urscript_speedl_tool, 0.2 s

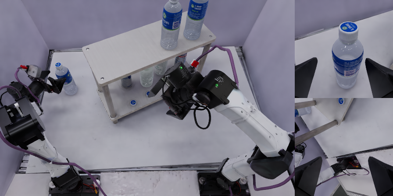R 48 629 375, -33 82 48, 71 55 -45, 84. L -425 784 614, 43 0 90, 90 0 -43, 87. Camera 942, 0 85 53, 100 0 0

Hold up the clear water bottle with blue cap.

speedl(in_tool([0.002, -0.009, -0.004, 0.03, 0.01, 0.01]), a=5) # right
rq_move(10) # right
speedl(in_tool([-0.067, 0.006, 0.022, -0.01, -0.02, -0.04]), a=5) # left
rq_move(1) # left
